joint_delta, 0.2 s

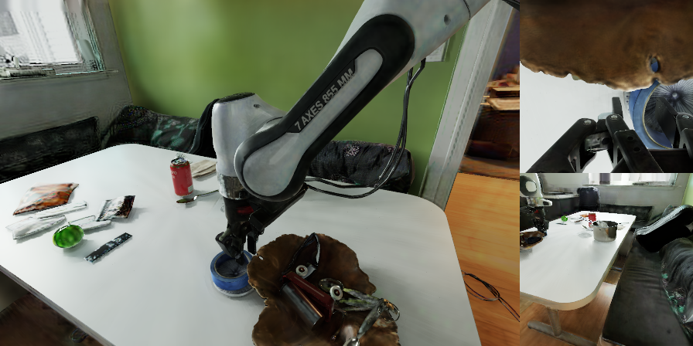R joints 25 47 4 -92 -6 140 21, 602 329 31, 0 -1 -100, -19 98 -1, 38. Camera 242 568 439, 71 -56 -43, -63 -77 -3

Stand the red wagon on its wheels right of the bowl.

R498469503493502476499499
